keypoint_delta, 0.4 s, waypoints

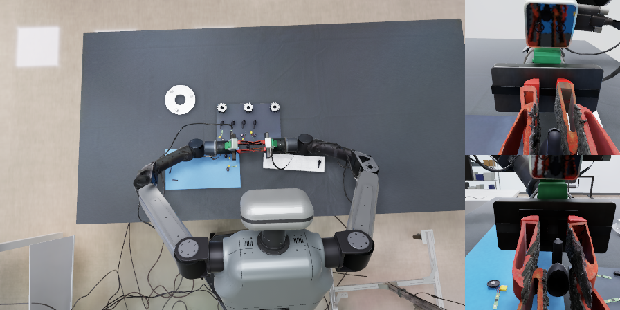R 77 1385 220, -100 -1 -6, -6 -1 100, 13. L 82 1372 217, 100 -3 1, 1 0 -100, 24. Camera 1482, 0 99 13, 100 0 0

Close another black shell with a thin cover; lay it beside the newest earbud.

R511501503498505518500505492 L482503504502510503499509512
